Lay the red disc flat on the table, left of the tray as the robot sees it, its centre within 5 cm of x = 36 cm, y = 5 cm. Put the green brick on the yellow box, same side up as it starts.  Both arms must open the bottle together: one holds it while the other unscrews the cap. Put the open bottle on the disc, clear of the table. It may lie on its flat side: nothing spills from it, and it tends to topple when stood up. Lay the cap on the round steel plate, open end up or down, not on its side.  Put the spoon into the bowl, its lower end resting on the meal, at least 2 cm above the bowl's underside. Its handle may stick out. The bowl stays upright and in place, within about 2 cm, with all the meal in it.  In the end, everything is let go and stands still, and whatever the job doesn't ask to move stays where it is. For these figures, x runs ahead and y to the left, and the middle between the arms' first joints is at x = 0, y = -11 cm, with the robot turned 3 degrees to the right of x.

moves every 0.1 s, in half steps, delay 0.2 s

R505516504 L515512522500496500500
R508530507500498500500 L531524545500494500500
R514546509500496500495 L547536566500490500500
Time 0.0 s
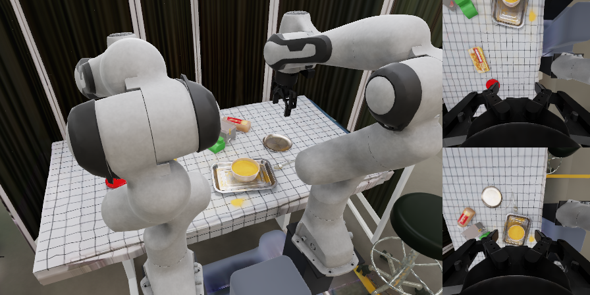C537 R550647500498600502532503405085e591565386 L432651458501600497532496405085e471564350

R520560509498494499495 L558546580498488499500
R524568511497494497493 L563552586496488499500
R525570513497494497500 L561554590496486499500
R526570516498494495495 L561552592497486497500
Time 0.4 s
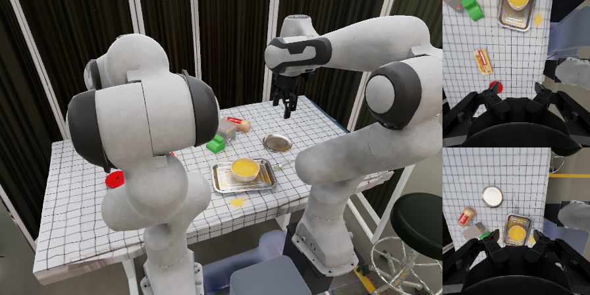C537 R551650501497600503533504406080e591565387 L437654465500600499535499406085e470562354

R528570516498494495500 L561550592497486497500
R529570515496494494495 L561548590495486496500
R529568515496494494500 L562548588497486497500
R529568515498494495495 L564548589497486497500
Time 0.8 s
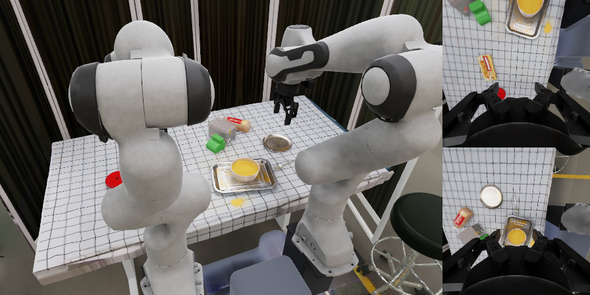C537 R553658502496600503535504407075e590563390 L444660477499600499541500409085e467558366

R529568515498494495500 L564550589498486495500
R529568513498494495495 L564550589498486495500
R530568511498494495500 L564552589498486495500
R530568511498494495495 L564552589497486497500
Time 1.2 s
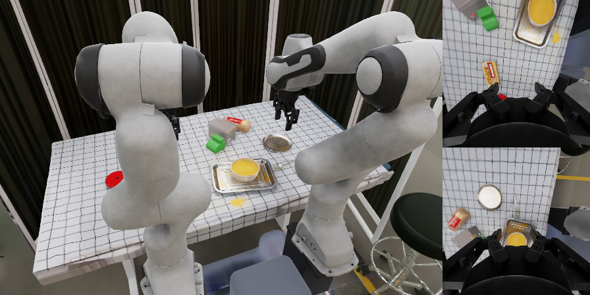C537 R555666504497600502537503407070e589561395 L452666488499600499546500411085e465557379

R530568511498494495500 L562552588497486497500
R530570511498494495495 L559552589498486499500
R528570512496494494500 L557552590498488499500
R528570510496494494495 L555552590497488501500
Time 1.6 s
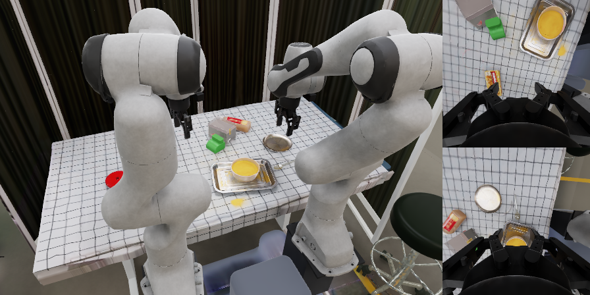C537 R558673506497600502539503408064e587560401 L460672499501600499551499414085e463557392

R528570510496494494500 L553554589497488501500
R530570511498494495495 L553554589499488504500
R530570511498492495500 L555554590499488504500
R530570511498492495500 L557554590499488502500
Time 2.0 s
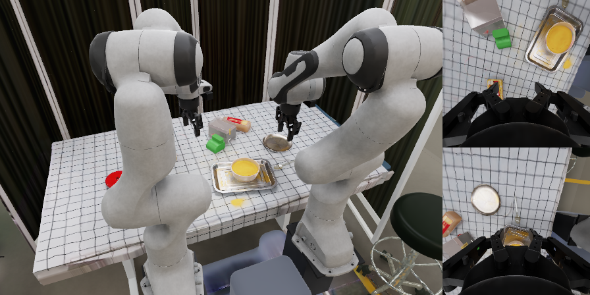C537 R560681508497600501541502409059e585558408 L468677510502600499557499418085e461560405

R529568508498492495500 L557554590499488502500
R529568508498494495495 L555554590499488502500
R529570508496494494495 L555554590499488502500
R530566506496494494493 L552552587499488502500
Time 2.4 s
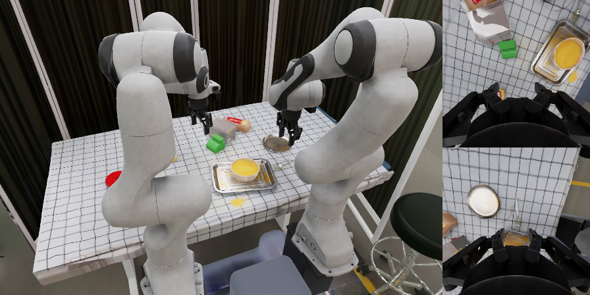C537 R562688510498600502543502410057e583557416 L475683521501600500561499421085e460565417

R528562506498494495500 L544548578499490502500
R525554507498494495500 L535542568499492504500
R520540505498496495500 L521532548499494504500
R518534502497496497500 L516526540498494506500
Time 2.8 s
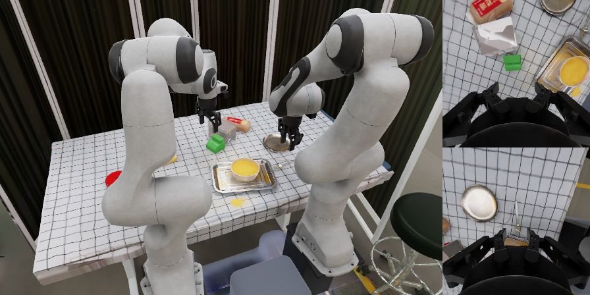C537 R564696511498600501545502411049e581557424 L483689532502600500565499424085e460571428

R518528504 L512522532498494506500
R517526506 L513520528498494506500
R515526505 L512520526498496506500
R513526505 L511520523498496506500
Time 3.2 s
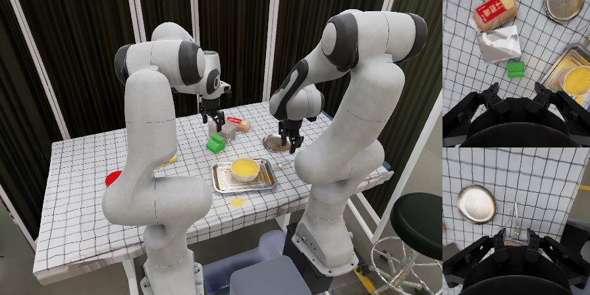C537 R566699511499600501546501411049e580557428 L486692537502600501567499426085e461575433

R513528505497496497500 L509522522496496505500
R513526505 L509522522496496505500
R513526507 L509522522498496506500
R513524507 L506518519498498506500
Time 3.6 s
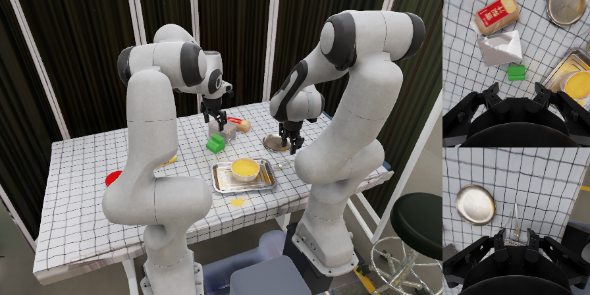C537 R566701511499600501547501412049e580557430 L488693540502600501568499427085e461577436

R511520506 L504516512
R511518506 L501514509
R511514506 L500512506
R511514506 L498512506
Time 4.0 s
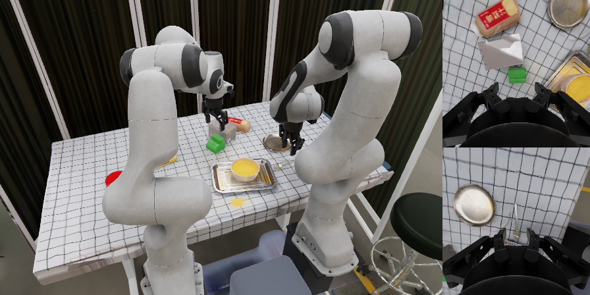C537 R567702511499600500547501412049e579557431 L489694542502600501568499427085e462579437

R511514506 L499512504
R509514505 L501510504
R507510505 L502508505
R503506503 L501504503
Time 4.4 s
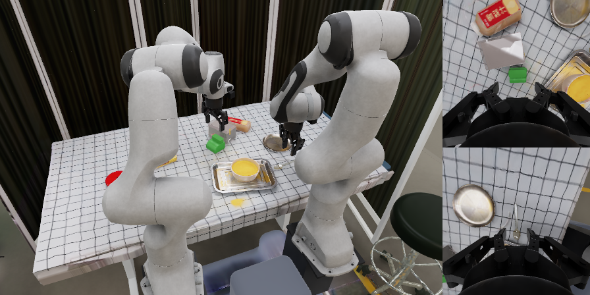C537 R567703512500600500547500412049e579557432 L489694542500600500569500427085e462579438

hold
hold
R498496499
R499496497
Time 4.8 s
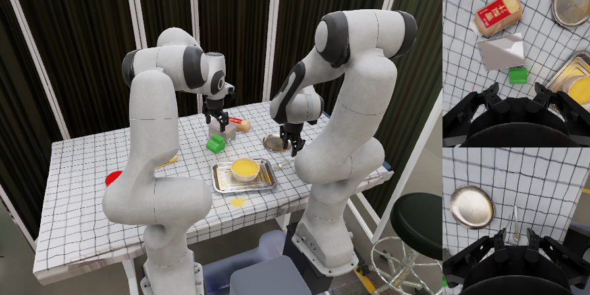C537 R568704512500600499548499412049e578558435 L489695543500600500569500427085e462580439

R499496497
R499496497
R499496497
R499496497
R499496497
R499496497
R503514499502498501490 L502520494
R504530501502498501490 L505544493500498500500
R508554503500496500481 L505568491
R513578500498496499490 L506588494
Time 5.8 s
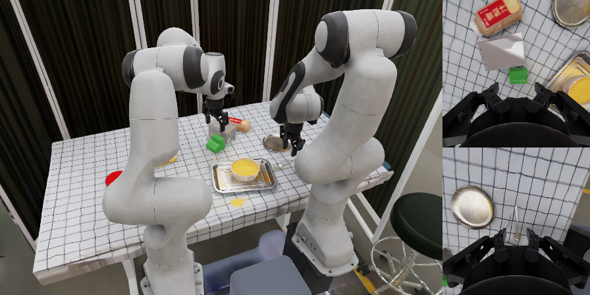C537 R568704513500600500548500412044e578558436 L489696543499600499569500427085e462581440

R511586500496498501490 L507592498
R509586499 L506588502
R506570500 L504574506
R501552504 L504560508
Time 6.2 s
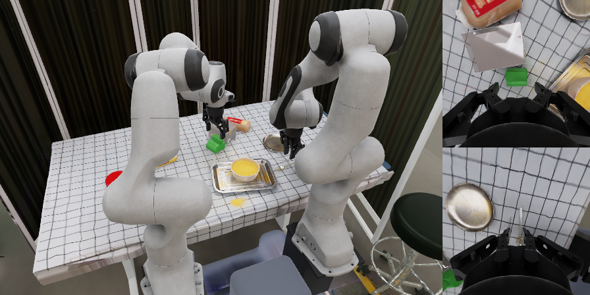C537 R569710513500600501551501414029e576559441 L489704541499600498569500428085e463583442

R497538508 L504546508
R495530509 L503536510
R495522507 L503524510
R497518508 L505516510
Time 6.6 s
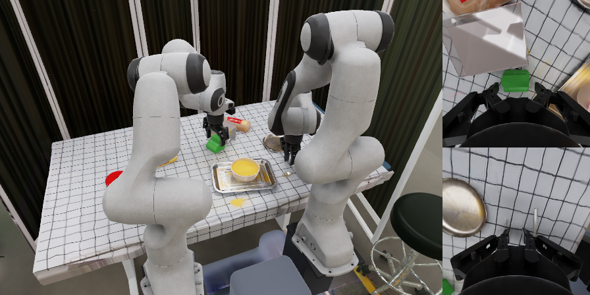C537 R570718513501600500552500414028e573562450 L489714540499600498569499428085e463587445

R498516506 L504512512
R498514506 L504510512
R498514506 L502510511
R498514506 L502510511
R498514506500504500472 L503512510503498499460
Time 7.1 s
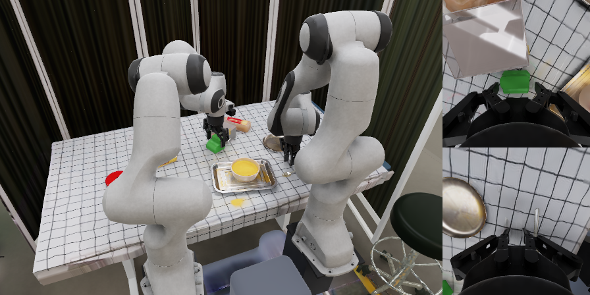C537 R570718513501600500552500414028e573562451 L489715540499600498569499428085e463588446

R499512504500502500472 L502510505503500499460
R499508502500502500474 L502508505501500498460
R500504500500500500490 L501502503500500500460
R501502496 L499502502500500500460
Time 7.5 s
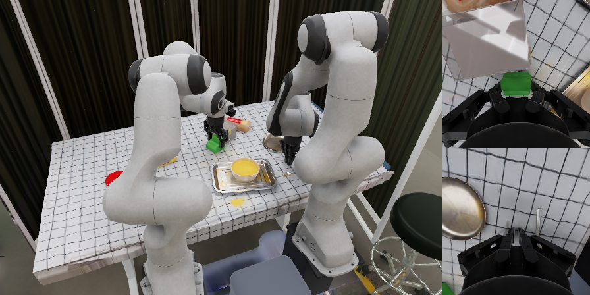C537 R569720514500600500550500414006e572563453 L490716541500600500569500428063e463588446

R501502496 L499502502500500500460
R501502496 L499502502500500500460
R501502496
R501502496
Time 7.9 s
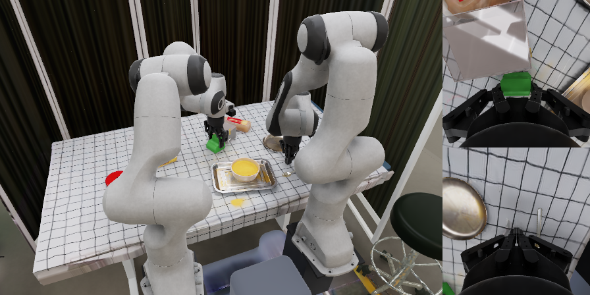C537 R569720514500600500550500413002e572563453 L490716542500600500570500428058e463588446

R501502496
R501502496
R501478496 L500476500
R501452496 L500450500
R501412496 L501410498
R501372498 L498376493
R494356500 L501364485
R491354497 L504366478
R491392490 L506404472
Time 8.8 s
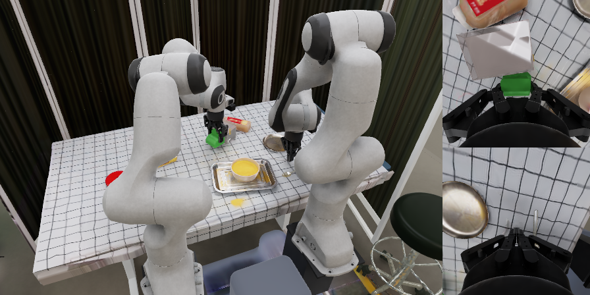C537 R571714514501600498551497414002e575561447 L489708545499600501570502428058e463586445

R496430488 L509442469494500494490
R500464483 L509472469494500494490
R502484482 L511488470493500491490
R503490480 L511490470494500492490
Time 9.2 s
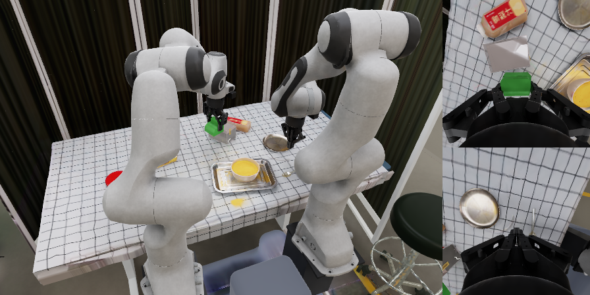C537 R569700516499600500551500414002e579557433 L488695545496600503570504428058e463581440

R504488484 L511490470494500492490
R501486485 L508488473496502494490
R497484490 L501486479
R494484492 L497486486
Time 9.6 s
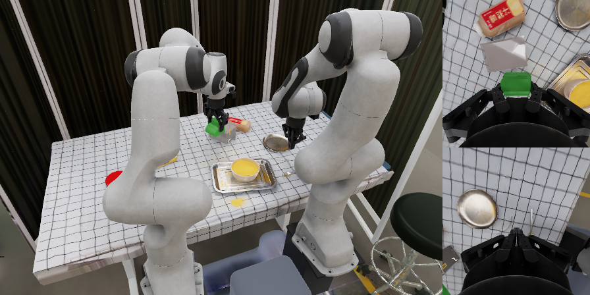C537 R570700515500600499551499414002e580557432 L490695544499600501570502429058e463581439

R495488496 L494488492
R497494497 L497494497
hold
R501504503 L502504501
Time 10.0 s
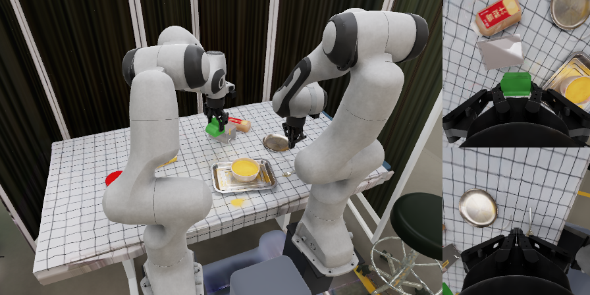C537 R569697513500600500550500414002e581557428 L490693542500600500570500428058e463579438

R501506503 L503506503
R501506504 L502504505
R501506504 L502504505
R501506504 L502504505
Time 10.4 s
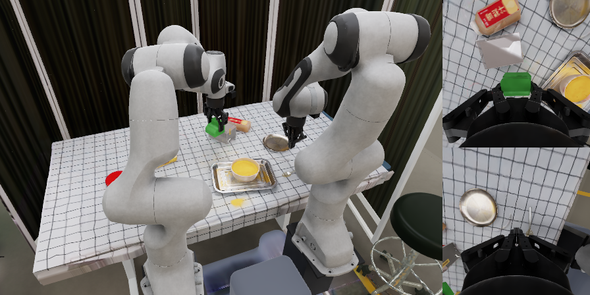C537 R569697513500600500550500414002e581557427 L490693541500600500570500428058e463578437

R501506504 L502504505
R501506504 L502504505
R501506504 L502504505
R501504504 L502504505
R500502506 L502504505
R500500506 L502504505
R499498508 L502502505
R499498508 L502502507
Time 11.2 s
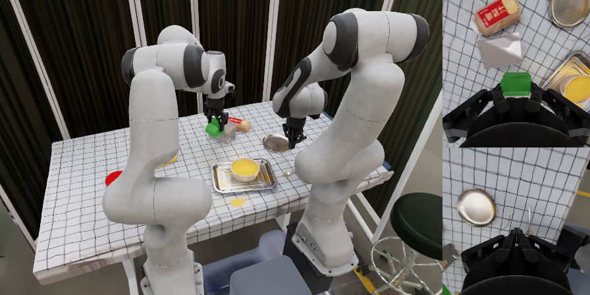C537 R569698512500600499550499414002e581557428 L490693541500600500570500428058e463578437

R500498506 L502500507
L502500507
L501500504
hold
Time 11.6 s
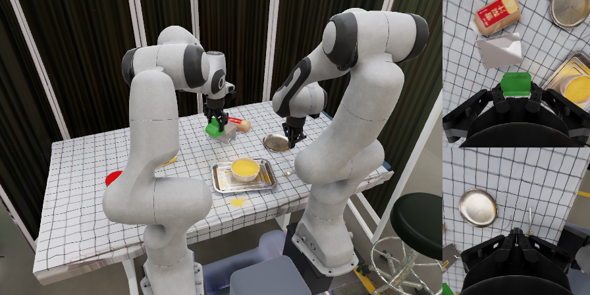C537 R569698513500600500550500414002e581557428 L490694541500600500570500428058e463579437

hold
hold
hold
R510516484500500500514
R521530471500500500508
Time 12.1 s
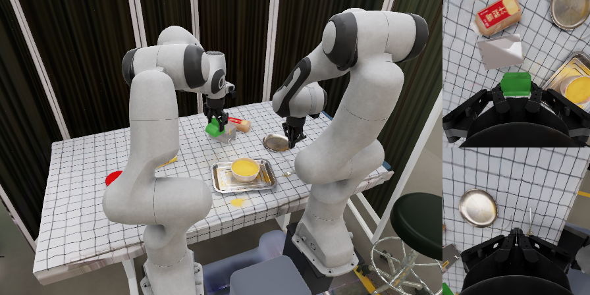C537 R569698514500600500550500414002e581557429 L490694542500600500570500428058e463579438

R532548452500498500518
R544560437500498500507
R546566436500496500518
R545566440500496500508
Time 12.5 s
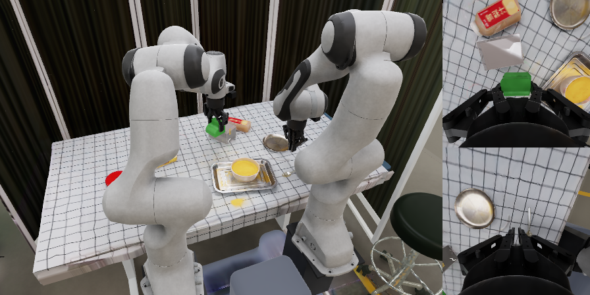C537 R571701511500600500550500413015e581557431 L490694542500600500570500428058e463579438

R533568456500496500506
R522572474
R514564484
R508556490
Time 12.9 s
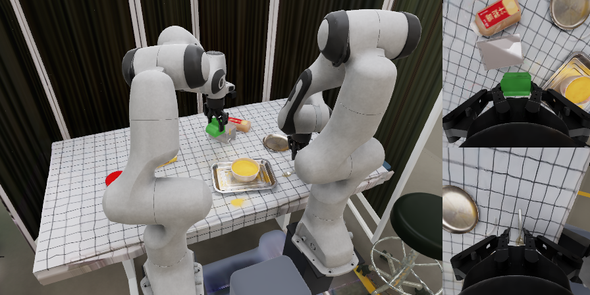C537 R576711504501600501551500414028e580558436 L490694542500600500570500428058e463579438

R503542492
R497530497
R496516501
R497506503
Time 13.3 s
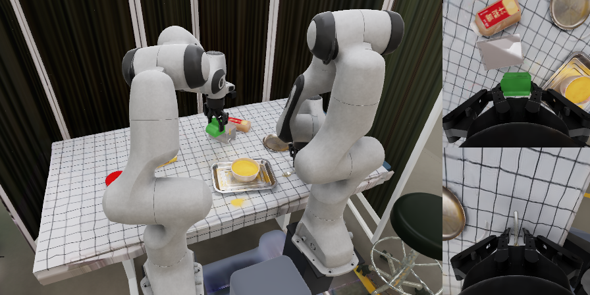C537 R578719502501600500551500414028e577560446 L490694542500600500570500428058e463579438

hold
hold
hold
hold
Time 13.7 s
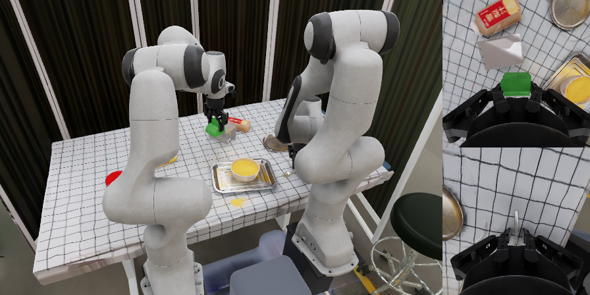C537 R577720503501600500552500414028e575561448 L490694542500600500570500428058e463579438

R499502502499500502472
R500502500499500502472
R503502499499500502473
R499498496498500499488e501498496
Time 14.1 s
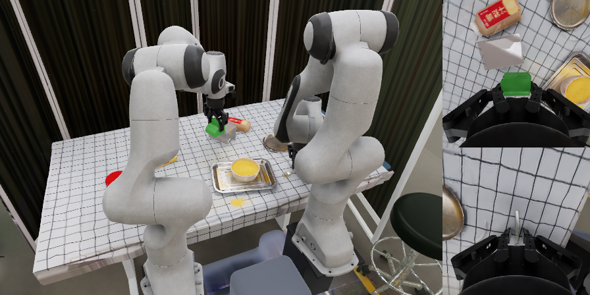C537 R577720503500600500552500414019e575561448 L490694542500600500570500428058e463579438

R500498494498500499492
R502498494498500499492
R502498494498500499492
R502498494
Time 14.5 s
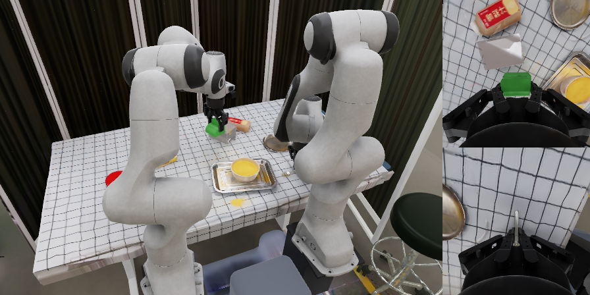C537 R577720503500600500552500414008e575561448 L490694542500600500570500428058e463579438

R502498494
R502498494
R502498494
R502474494
R499448496
R499408496
R494372500
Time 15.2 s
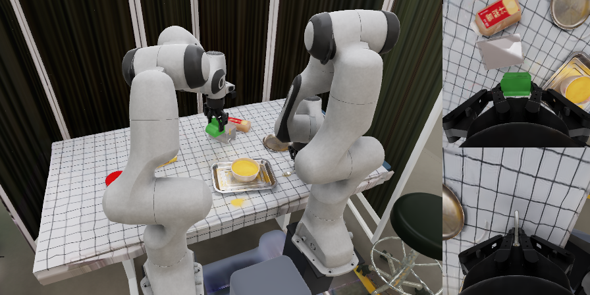C537 R578720503501600499553499415008e576561446 L490694542500600500570500428058e463579438

R489362500506504506492
R492366499508502507492
R498406495507502505492
R501446490506502502492
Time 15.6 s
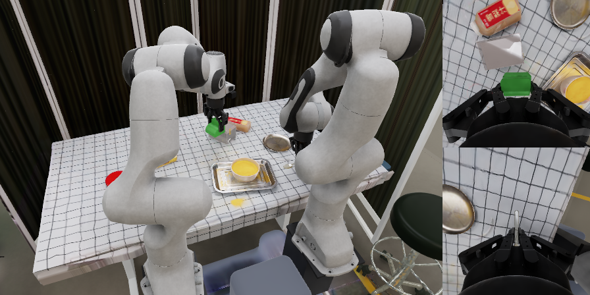C537 R577706503502600497552496415008e582557432 L490694542500600500570500428058e463579438

R503478486
R502498484
R502502484
R502500488
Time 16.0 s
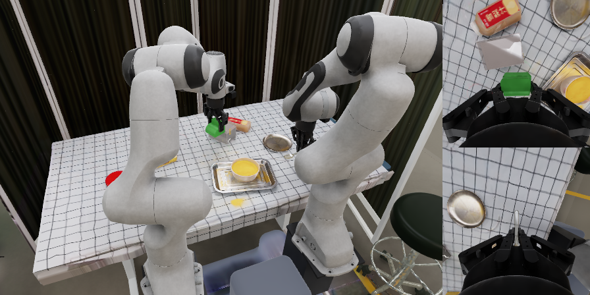C537 R577697504500600499552499414008e586557418 L490694542500600500570500428058e463579438

R501498492
R499496496
R498494499
R497494501
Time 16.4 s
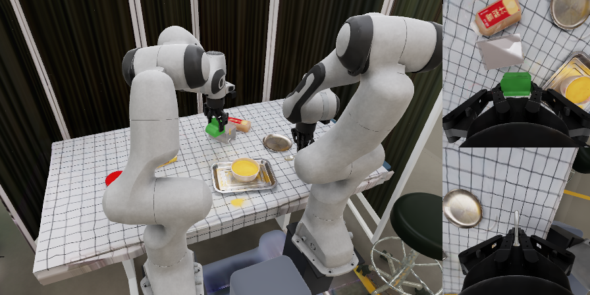C537 R577698503501600498552498414008e586557418 L490694542500600500570500428058e463579438

R497494501
hold
hold
hold
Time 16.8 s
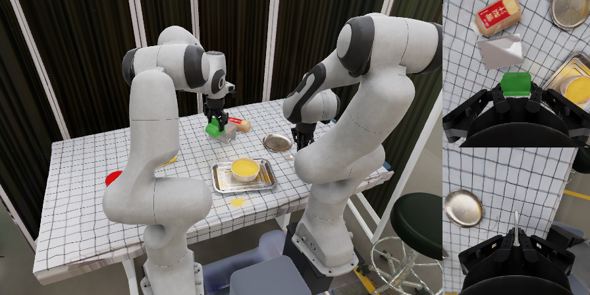C537 R577697502501600499551499414008e586557417 L490694542500600500570500428058e463579438

hold
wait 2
R479502499503484499492 L474500491500504500490
R454502498505468498492 L448502479500506500490
R431500497507454498492 L424504469500508500490
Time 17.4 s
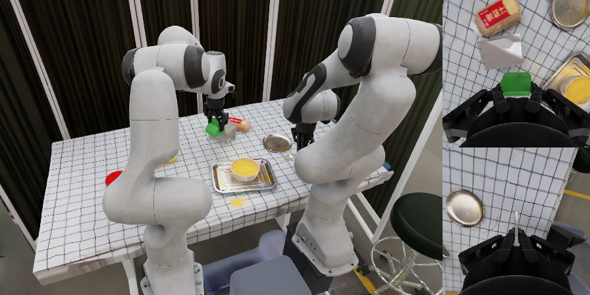C537 R577697502500600500552500414008e586557416 L490694542500600500570500428058e463579438

R415500493507446498492 L409504459500512500490
R411496494507442498492 L402502452499512497490
R411496494507440498492 L404500449499514497490
R415494493509440499492 L410498449499514497490
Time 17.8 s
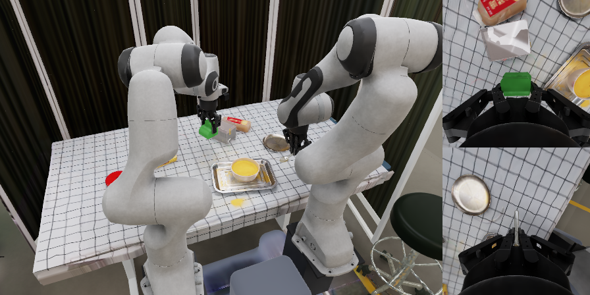C537 R569697502502600504567501426008e585557416 L480695540499600500568501427058e460577436

R415494493509442499492 L414498448499514496490
R417496494507442498492 L418498449499512496490
R415496493507442498492 L419500448499512496490
R415496493507440498492 L418500449499512496490
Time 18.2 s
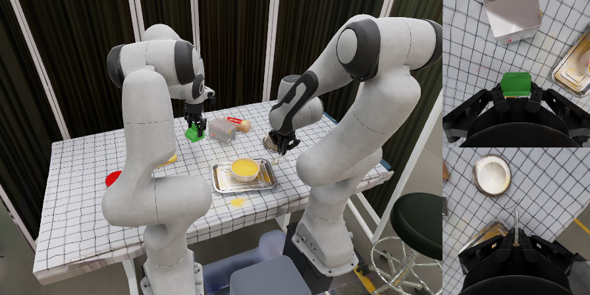C537 R556697502502600509585503448008e585557417 L466696534498600499565501424058e456574432

R415498493507440498492 L420500450502512494490
R417502494505442498492 L420500450502512494490
R417504494506442496492 L420500450500512494490
R416506497506442496492 L420500450500512494490
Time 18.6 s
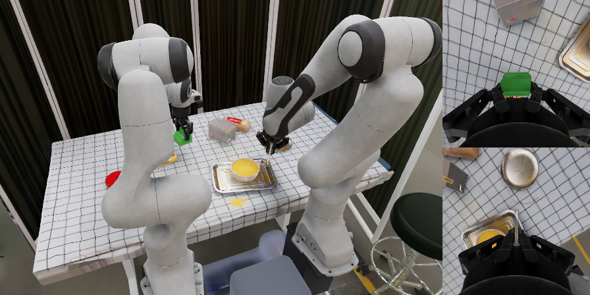C537 R544695501499599515596504474008e584557417 L453697529498600499561501421058e453572429

R415508499506442494492 L420500450500512494490
R412512502506442494492 L421504453501512496490
R413512505505442493492 L425508454501512496490
R433514510502458494492 L451506463501508496490
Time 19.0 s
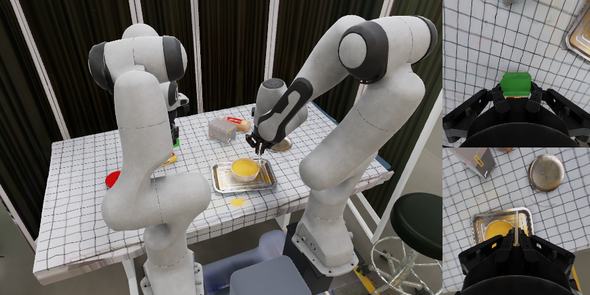C537 R533694499496598519600504502008e584557418 L439698524498600499557500418058e449571426

R440524513502462494492 L464518470502508494490
R446534515502466494492 L475526476502508494490
R448538513500468494492 L478530477502508494490
R457544512498476495492 L485536484500506494490
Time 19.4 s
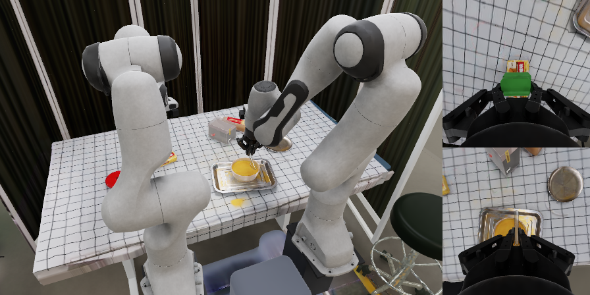C537 R524695498493597522597502523008e581557421 L430701519498600499555501416058e447570425

R466544513498482495492 L489538490500504494490
R473542516498488495492 L493538495500504494490
R479538516499492496492 L496536499499504496490
R483534517 L498532499499504496490
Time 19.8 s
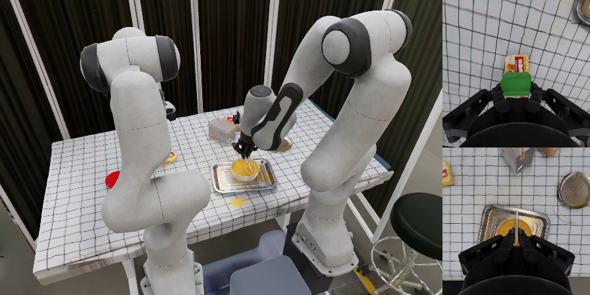C537 R520699498491597522594501533008e576557427 L427704517498600500554501416058e446570425

R487530519 L498530499
R489530519 L497530501
R491530520 L497530501
R491528518 L497526501
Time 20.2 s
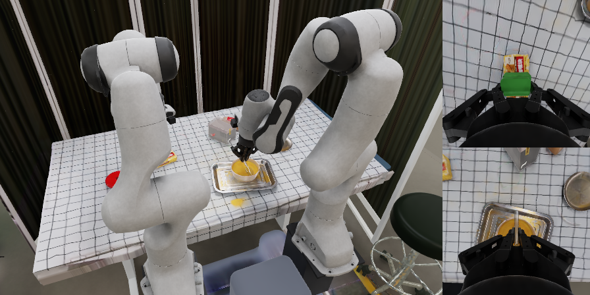C537 R519702497491597522593500536008e573557431 L427707517499600499554500416058e445572427

R492526516 L497520501
R490524516 L497516503
R491520514 L497512503
R491518514 L497510503
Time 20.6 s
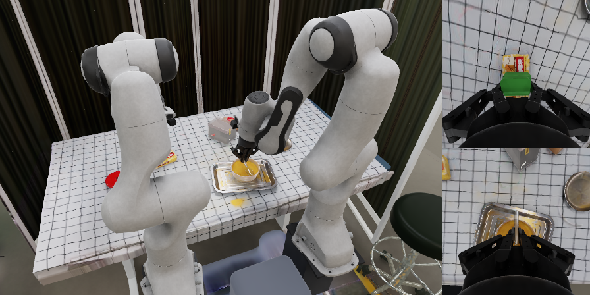C537 R519703498491597523593500536008e571558433 L428710516499600499554500416058e444573428

R492516512496500499514 L497506503501502498527
R494512511496500499514 L497504503501500498527
R495506507498500499514 L499502504501500498527
R498500506 L499500504501500498521
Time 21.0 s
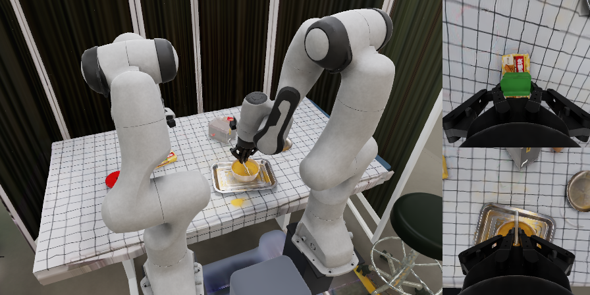C537 R518705499492597522593500536013e569558436 L427711516499600499552500415061e444573429

R500496500 L501498503501500498508
R501494498 L503498503
R501494496 L506498502
R501494496 L506500502
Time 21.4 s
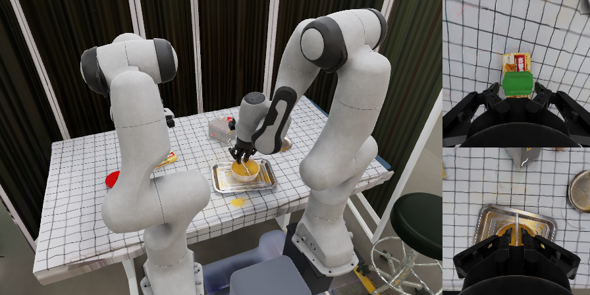C537 R518706500493598521593499535022e568559438 L426711517499600500552500415085e444573429

R501494496 L504500499
R501494496
R502494494
R502494494
